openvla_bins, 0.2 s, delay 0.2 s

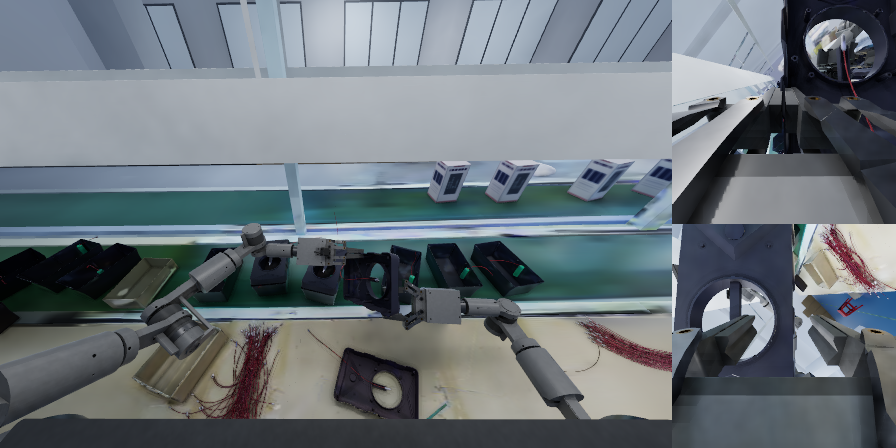R 144 228 624, -100 -4 4, -4 99 -16, 60. L 76 97 708, 100 3 -10, -4 99 -16, 3. Base. Camera 901, -1 -77 -64

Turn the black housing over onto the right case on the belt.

121 128 129 128 128 128 196 128 128 128 128 128 128 0 128 128 128
